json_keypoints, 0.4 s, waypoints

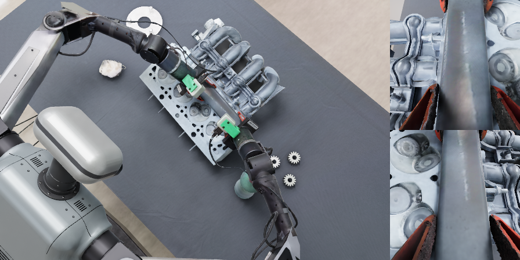R 510 -152 174, 40 67 -62, 89 -12 45, 50. L 527 -21 174, 23 -74 -63, -90 9 -43, 50. Camera 153 -307 1424, 20 18 -96, 69 -73 1
{"right": {"points": [462.2, -232.5, 248.6, 479.2, -147.7, 158.3, 541.3, -155.8, 189.5]}, "left": {"points": [499.9, 68.1, 249.5, 495.9, -17.5, 158.5, 558.8, -24.0, 188.9]}}

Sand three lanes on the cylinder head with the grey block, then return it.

{"right": {"points": [438.2, -231.5, 233.0, 472.6, -153.0, 147.9, 498.2, -156.2, 160.0]}, "left": {"points": [477.4, 65.5, 230.1, 490.1, -22.1, 147.9, 514.8, -25.1, 159.5]}}
